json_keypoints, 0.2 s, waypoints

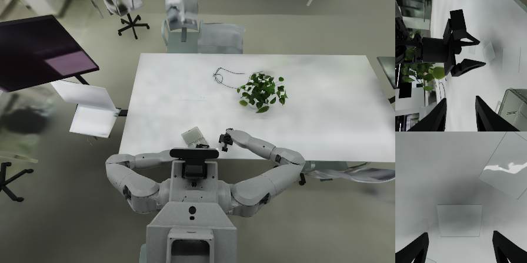R 446 -230 33, 1 0 -100, 22 98 0, 67. L 360 -72 146, 44 -84 -33, -29 22 -93, 30. Camera 1 -17 1339, 38 2 -92, 3 -100 -1
{"right": {"points": [445.4, -230.4, 152.5, 436.6, -272.6, 32.4, 455.8, -187.9, 32.6]}, "left": {"points": [308.1, 28.2, 186.1, 353.2, -66.9, 123.1, 367.6, -77.8, 169.8]}}

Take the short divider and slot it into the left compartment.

{"right": {"points": [443.9, -230.5, 146.9, 435.1, -273.0, 26.7, 454.1, -187.3, 27.1]}, "left": {"points": [308.3, 28.0, 186.8, 353.1, -66.6, 122.6, 368.2, -78.0, 170.7]}}
